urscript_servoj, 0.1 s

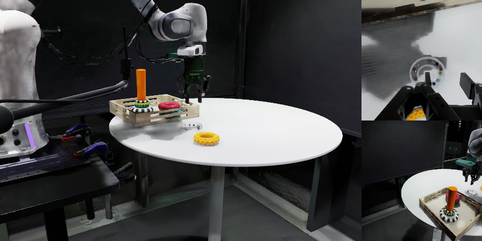R joints 18 28 -20 -115 10 137 91, 600 -27 102, -1 -2 -100, 99 -14 -1, 49. Camera -48 -1037 359, 49 83 -27, 86 -50 0
servoj([0.3080, 0.4806, -0.3550, -2.0029, 0.1749, 2.3942, 1.5797])
rq_move(113)

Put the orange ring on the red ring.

servoj([0.1806, 0.4730, -0.3588, -2.0489, 0.2033, 2.4398, 1.3954])
rq_move(115)
